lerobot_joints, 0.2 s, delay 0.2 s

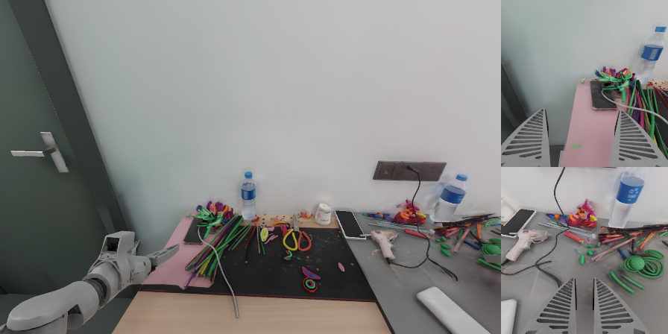R joints -72 -61 46 -82 12 -51 64, 440 -687 118, 61 6 -79, 11 -99 1, 30. L joints 82 11 -22 -145 -16 53 -13, 500 320 96, 88 -8 -47, -9 -100 0, 119. Base. Camera 42 27 615, 89 0 -46, 0 -100 0
{"right_j1.pos": -71.5, "right_j2.pos": -61.0, "right_j3.pos": 46.5, "right_j4.pos": -82.1, "right_j5.pos": 11.9, "right_j6.pos": -51.4, "right_j7.pos": 63.8, "right_grip.pos": 25, "left_j1.pos": 82.0, "left_j2.pos": 11.2, "left_j3.pos": -21.9, "left_j4.pos": -144.6, "left_j5.pos": -15.9, "left_j6.pos": 53.0, "left_j7.pos": -13.0, "left_grip.pos": 99, "forward.pos": 0.0, "left.pos": 0.0, "turn_left.pos": 0.0}

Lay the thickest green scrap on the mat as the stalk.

{"right_j1.pos": -71.5, "right_j2.pos": -61.0, "right_j3.pos": 46.5, "right_j4.pos": -82.1, "right_j5.pos": 11.9, "right_j6.pos": -51.5, "right_j7.pos": 63.8, "right_grip.pos": 25, "left_j1.pos": 82.0, "left_j2.pos": 11.2, "left_j3.pos": -21.9, "left_j4.pos": -144.6, "left_j5.pos": -15.9, "left_j6.pos": 53.0, "left_j7.pos": -13.0, "left_grip.pos": 99, "forward.pos": 19.7, "left.pos": -0.2, "turn_left.pos": 0.1}
